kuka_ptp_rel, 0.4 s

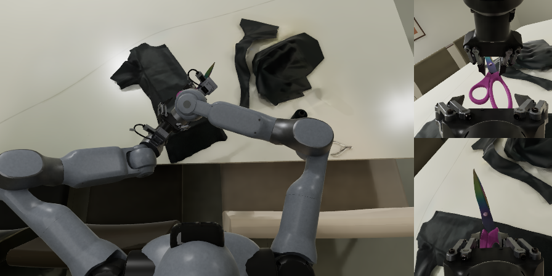R joints -146 -74 115 85 155 30 70, 659 13 207, 64 -5 -77, -58 -69 -44, 32. L joints 131 44 -72 -116 -79 -5 -41, 601 66 206, 85 -42 -31, -52 -75 -41, 90. Camera -15 -19 1259, 41 0 -91, -2 -100 -1

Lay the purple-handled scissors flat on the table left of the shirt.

R: GRIP(0.0)
L: PTP_REL {A1 -0.10, A2 0.41, A3 0.05, A4 0.46, A5 -0.34, A6 -0.19, A7 0.20}
L: GRIP(78.9)
